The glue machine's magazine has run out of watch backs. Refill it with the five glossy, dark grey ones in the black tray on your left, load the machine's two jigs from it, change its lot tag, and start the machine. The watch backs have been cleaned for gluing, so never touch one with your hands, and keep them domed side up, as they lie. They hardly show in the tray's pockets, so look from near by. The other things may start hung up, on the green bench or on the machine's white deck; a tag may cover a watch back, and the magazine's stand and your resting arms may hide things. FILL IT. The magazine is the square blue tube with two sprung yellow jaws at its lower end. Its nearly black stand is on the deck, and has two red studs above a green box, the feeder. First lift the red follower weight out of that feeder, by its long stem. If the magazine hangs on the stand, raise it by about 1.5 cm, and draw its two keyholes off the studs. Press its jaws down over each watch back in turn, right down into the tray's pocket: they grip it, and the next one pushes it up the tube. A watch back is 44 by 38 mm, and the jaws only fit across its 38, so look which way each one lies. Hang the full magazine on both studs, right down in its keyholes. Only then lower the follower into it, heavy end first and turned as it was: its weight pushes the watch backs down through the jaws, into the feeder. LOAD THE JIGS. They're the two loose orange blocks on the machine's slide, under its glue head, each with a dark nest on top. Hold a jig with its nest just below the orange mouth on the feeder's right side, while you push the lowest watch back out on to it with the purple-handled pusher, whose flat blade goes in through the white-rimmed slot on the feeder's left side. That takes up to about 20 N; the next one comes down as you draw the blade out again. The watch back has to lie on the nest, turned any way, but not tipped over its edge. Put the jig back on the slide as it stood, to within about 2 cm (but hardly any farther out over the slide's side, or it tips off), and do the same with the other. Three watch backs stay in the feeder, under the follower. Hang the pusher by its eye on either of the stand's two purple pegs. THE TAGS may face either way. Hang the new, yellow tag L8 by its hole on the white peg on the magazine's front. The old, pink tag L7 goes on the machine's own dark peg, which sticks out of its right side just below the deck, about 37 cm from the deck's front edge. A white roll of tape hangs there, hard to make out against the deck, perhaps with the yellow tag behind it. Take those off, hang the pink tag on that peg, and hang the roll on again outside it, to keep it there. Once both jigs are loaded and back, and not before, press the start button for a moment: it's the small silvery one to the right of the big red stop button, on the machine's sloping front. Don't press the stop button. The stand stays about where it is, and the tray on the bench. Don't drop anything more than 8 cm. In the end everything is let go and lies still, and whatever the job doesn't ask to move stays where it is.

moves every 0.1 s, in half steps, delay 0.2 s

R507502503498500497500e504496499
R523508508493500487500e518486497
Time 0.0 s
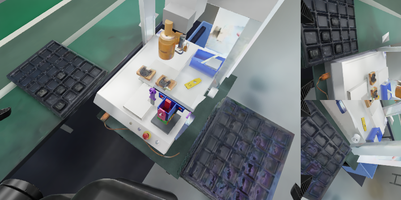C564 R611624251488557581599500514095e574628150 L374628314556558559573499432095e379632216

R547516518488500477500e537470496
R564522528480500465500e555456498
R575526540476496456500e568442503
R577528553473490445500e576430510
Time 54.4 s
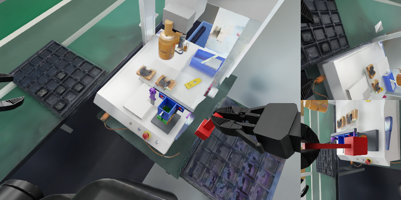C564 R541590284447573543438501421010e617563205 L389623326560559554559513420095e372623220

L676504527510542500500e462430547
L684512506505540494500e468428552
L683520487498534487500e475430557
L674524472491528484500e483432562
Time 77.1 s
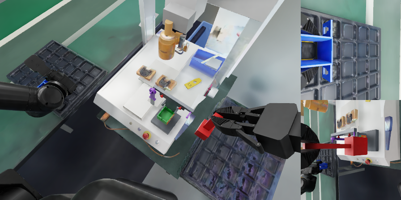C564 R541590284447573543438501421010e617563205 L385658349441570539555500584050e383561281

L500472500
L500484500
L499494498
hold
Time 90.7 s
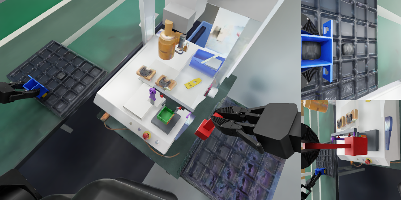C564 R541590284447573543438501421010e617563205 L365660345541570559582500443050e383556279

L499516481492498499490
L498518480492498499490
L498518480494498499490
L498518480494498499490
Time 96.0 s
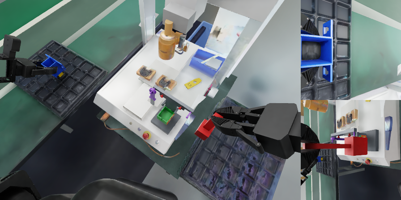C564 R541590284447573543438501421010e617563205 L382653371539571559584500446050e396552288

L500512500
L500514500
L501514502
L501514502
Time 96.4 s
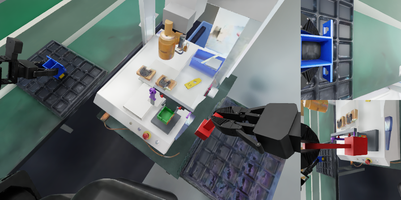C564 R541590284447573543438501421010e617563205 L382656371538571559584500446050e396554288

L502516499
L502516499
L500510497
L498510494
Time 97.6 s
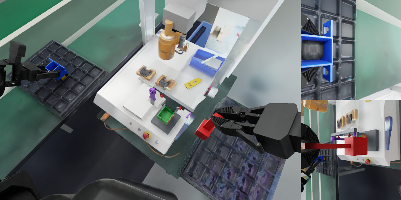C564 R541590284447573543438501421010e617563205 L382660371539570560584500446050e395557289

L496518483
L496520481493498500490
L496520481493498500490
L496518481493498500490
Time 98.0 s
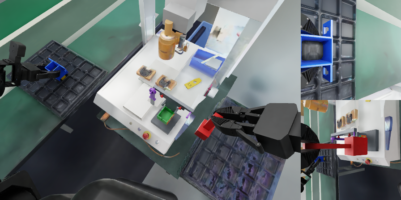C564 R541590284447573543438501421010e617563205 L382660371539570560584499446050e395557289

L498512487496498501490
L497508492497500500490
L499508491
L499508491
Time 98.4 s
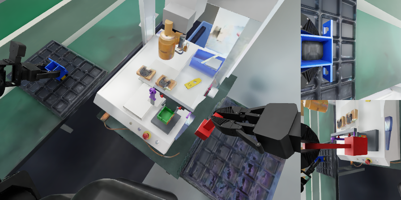C564 R541590284447573543438501421010e617563205 L382660371538570560584499446050e395557289

L499510491
L499510491
L499508491
L499508491
L499508491
L499508491
L499508491
L499508491
L499508491
L499508491
L499508491
L499502498500500500490
L500496503
L501484502
L501474502
L502464506
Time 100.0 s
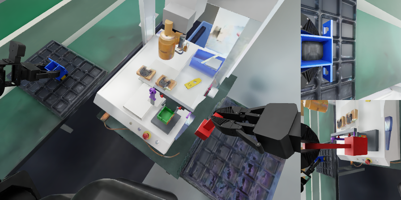C564 R541590284447573543438501421010e617563205 L382660371539571559584499446050e395557289

L502462506
L501464504
L501478504
L501488504
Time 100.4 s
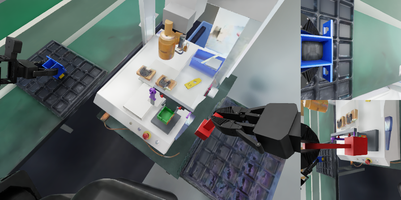C564 R541590284447573543438501421010e617563205 L382654371539571559584499446050e396553288

L501494504
L501494504
L501494504
L501494504
L501494504
L501496504
L500496503
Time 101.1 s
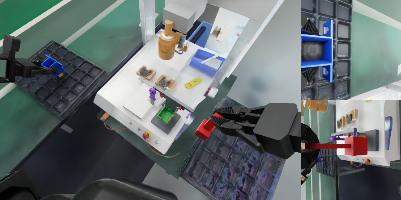C564 R541590284447573543438501421010e617563205 L382653371539571559584499446050e396552287

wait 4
L507500503502498499490e500498500
L524498510503496498490e504494499
L553498516504492492490e509486499
L583494524503488488490e512480496
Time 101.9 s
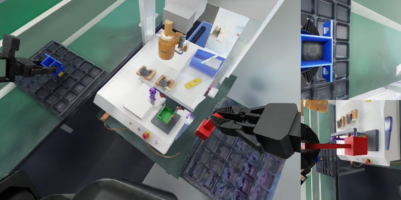C564 R541590284447573543438501421010e617563205 L382652372538570560585499447050e397552287

L609494523503486483490e515474494
L636486518502486482490e519468492
L658484505497486482490e522462489
L679478490496490483490e524456485
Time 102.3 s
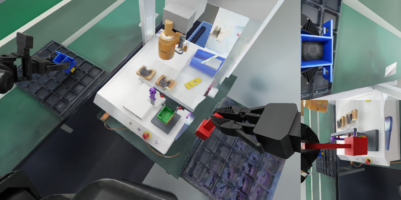C564 R541590284447573543438501421010e617563205 L399651377537565566589494456050e399547286

L695472467492494486490e526454481
L701470440490498493490e527450476
L701464413487504499490e526448471
L690464387486510505490e528448467
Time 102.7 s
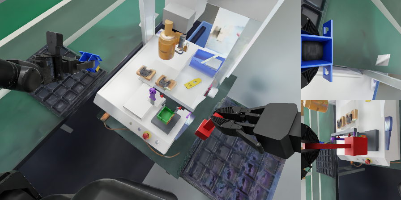C564 R541590284447573543438501421010e617563205 L432647374536564567592485464050e404538283

L669462365488514511490e528448463
L640466348491518519490e525450460
L611470342495522523490e523454459
L579476345498522528490e521458458
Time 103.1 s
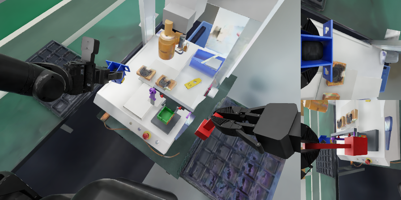C564 R541590284447573543438501421010e617563205 L466640351534572560592489461050e410528277

L549480355502522530490e520462459
L525484369507522530490e517468461
L505486390508520529490e514472465
L494490413507516524490e511478470
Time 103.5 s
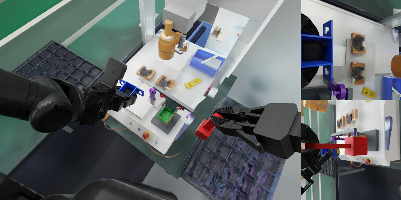C564 R541590284447573543438501421010e617563205 L479635322526578556586508450050e414520269

L493492439506512518490e508484477
L495498462503508510490e505492487
L498498484501504504490e501496494
L501500494
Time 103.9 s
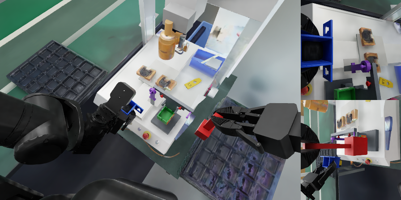C564 R541590284447573543438501421010e617563205 L478633308519579558579523443050e416516264

hold
hold
hold
hold
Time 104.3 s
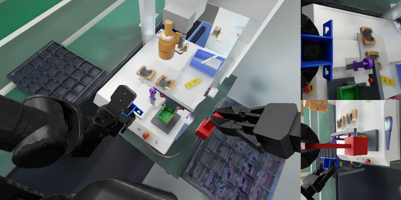C564 R541590284447573543438501421010e617563205 L478633306519579558578524442050e416516263

L506502498500502500490e500504507
L525506494500506497490e500514527
L553510489500512493490e499532550
L578510486498514487490e498548570
L592508484497512482490e496564581
L599502484497508478490e494580585
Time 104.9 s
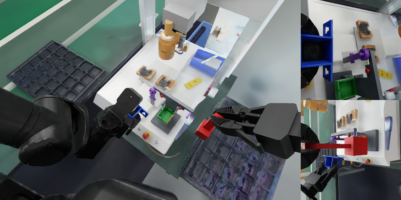C564 R541590284447573543438501421010e617563205 L485634305524578557575522438050e416520270

L596496486494504475490e492590582
L587490494493500473490e490592571
L571488503494494475490e490590559
L553488509497490478490e491582546
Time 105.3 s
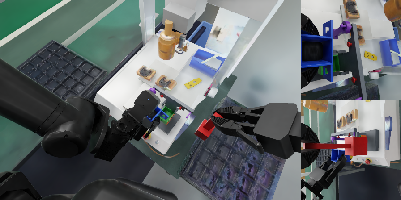C564 R541590284447573543438501421010e617563205 L502634303537575555575512434050e415533284

L536490509496492483490e490564531
L519494506496494488490e492540516
L508496504498498494490e497516507
hold
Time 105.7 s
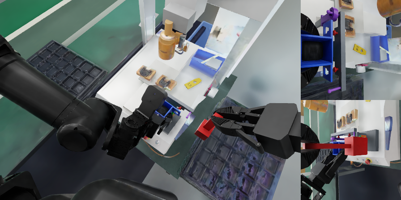C564 R541590284447573543438501421010e617563205 L513631305545570555579498439050e413549294

hold
hold
hold
L505502504
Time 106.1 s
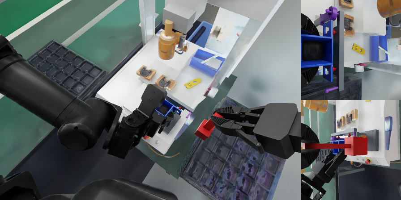C564 R541590284447573543438501421010e617563205 L514631305546570555579496439050e413551294

L507506507
L509510509
L507512510
L506512508
L506512508
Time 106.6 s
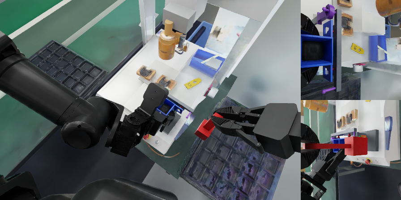C564 R541590284447573543438501421010e617563205 L515632307546569555579496439050e414551295

L506508508
L506506508
L506504508
L506502508
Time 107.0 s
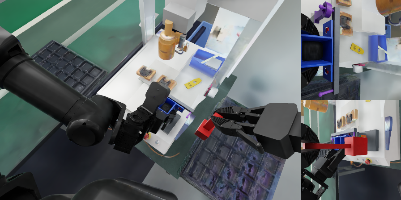C564 R541590284447573543438501421010e617563205 L516633308546569555579496439050e415552296

L507502507
L507500507
L504506502
L501508502
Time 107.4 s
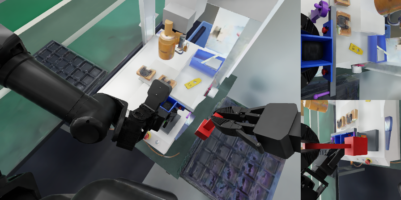C564 R541590284447573543438501421010e617563205 L517634310546569555579496439050e416552296

L501508502
L500506503
L500506503
L501508502
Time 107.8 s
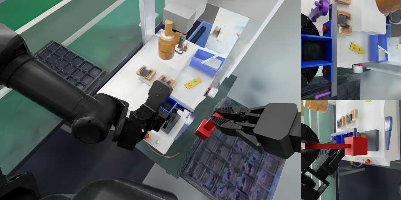C564 R541590284447573543438501421010e617563205 L518635310546570555579496439050e417553296

L501508502
L500508503
L500506503
L500508503
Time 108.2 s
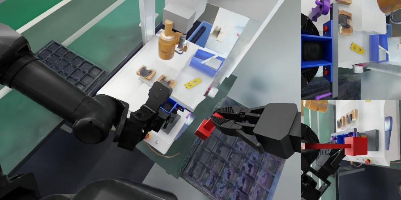C564 R541590284447573543438501421010e617563205 L518636310546570555579496439050e417553297

L501510502
L501508502
L501508502
L500508500
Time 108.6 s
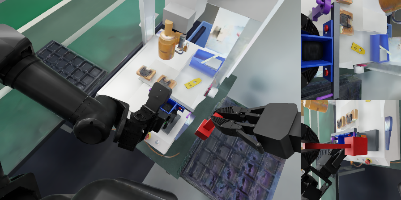C564 R541590284447573543438501421010e617563205 L518637310546570555579496439050e418554297

L500508500
L500508500
L499506498
L497502500
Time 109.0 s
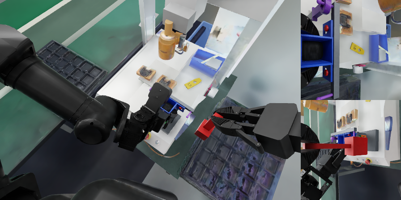C564 R541590284447573543438501421010e617563205 L518637311546569556579496439050e418554297

hold
hold
hold
hold
hold
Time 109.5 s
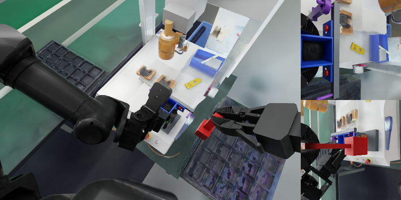C564 R541590284447573543438501421010e617563205 L518637310546569555579496439050e418554297

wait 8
L499502498498500501515
L499504498498500501515
L500500500500500500513
L500500500500500500506
hold
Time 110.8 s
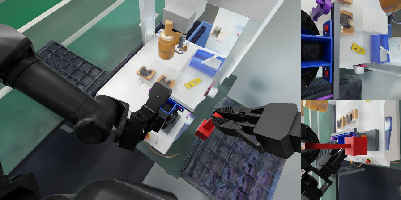C564 R541590284447573543438501421010e617563205 L518638310546570555579496439061e418554297

hold
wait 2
L495490493500500500510
L492480489500500500510
L492474486500500500508
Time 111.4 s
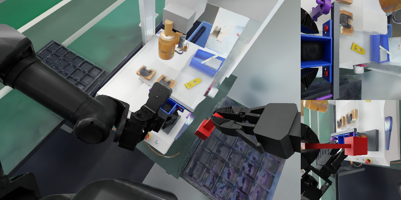C564 R541590284447573543438501421010e617563205 L518637310546570555579496439065e417554297

L491474487
L490474485
L493478487
L497488492
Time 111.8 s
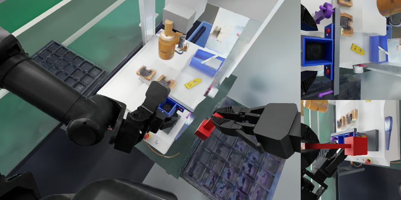C564 R541590284447573543438501421010e617563205 L516634309545570555580496440074e415552295

L499496496
hold
hold
hold
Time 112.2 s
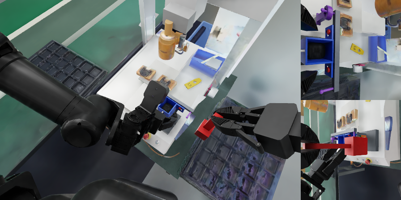C564 R541590284447573543438501421010e617563205 L515631307545570555580496440074e413551294

L502496499502504499500e494500499
L506490505504508492500e480504497
L509482513505514487500e463510492
L506478515508520484500e446516487
L504472519513524481500e434522480
L496474515513528481500e425528475
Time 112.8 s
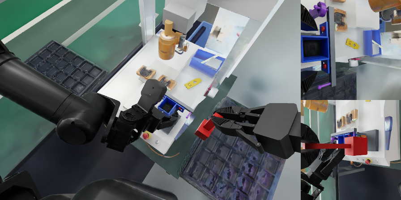C564 R541590284447573543438501421010e617563205 L517628308555564553573493432074e408552293

L487480509516530484500e420532467
L476486505518530487500e420536461
L467498499516530491500e423540457
L461510493514528495500e427542453
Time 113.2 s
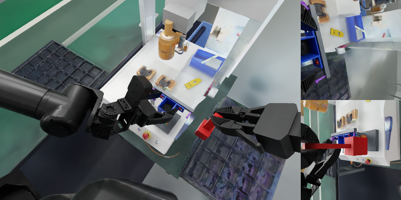C564 R541590284447573543438501421010e617563205 L517622309574550544555493417074e393558287

L460518492514524500500e437542454
L459524490511520502500e447540457
L464526491510516503500e458534461
L471524494507510503500e472526471
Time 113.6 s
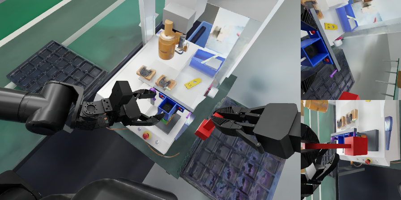C564 R541590284447573543438501421010e617563205 L510623307584543533536501407074e379566279

L482518496502506503500e483516483
L492508499e493508493
hold
hold
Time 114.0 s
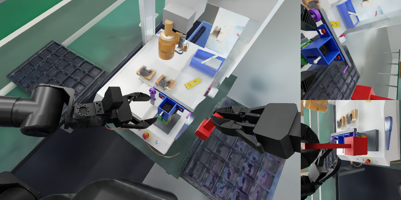C564 R541590284447573543438501421010e617563205 L505627305586543528529506404074e374571273

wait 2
Le500502500
L503496498504504499500e500502500
L509492491509510499500e502498503
L515486487513514498500e503496505
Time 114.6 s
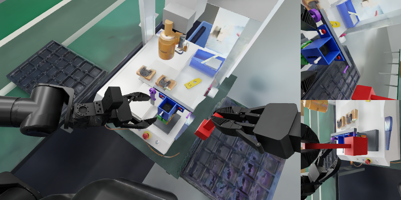C564 R541590284447573543438501421010e617563205 L505627305586543528528506404074e373571273

L516484481519518499500e505494507
L519480474522524499500e506494505
L521480468524528503500e507492507
L522480465528532502500e510490510
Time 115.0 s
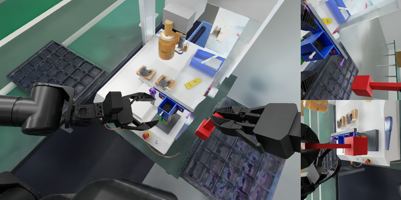C564 R541590284447573543438501421010e617563205 L508625303588540524519515403074e374570274

L521486458532536504500e510490510
L516492454533538506500e511490512
L513496449537540508500e513488511
L507504451539540509500e513488511
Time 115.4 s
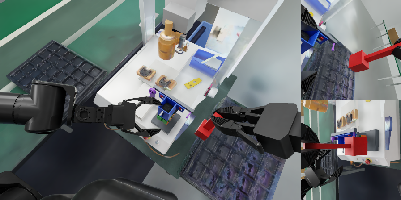C564 R541590284447573543438501421010e617563205 L512621294592539508492538408074e376569276

L503510449541542513500e513488511
L496518454543544516500e514488512
L490526458544544517500e515486511
L484534467546544519500e517486513
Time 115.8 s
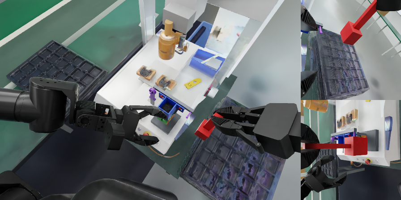C564 R541590284447573543438501421010e617563205 L513623283588547493462560430074e378566278

L479538481550542521500e517486513
L474540494551538523500e515488511
L470542507551536523500e515488511
L470538516552536524500e515486511
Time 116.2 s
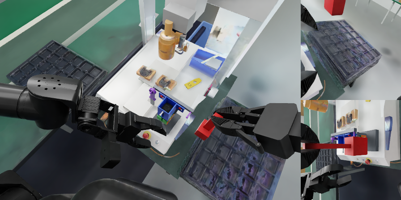C564 R541590284447573543438501421010e617563205 L509631278576564487436570469074e381564280

L470534531553532526500e518486512
L473528544552528524500e517488510
L473522551551526523500e514490510
L476514559552522522500e514490510
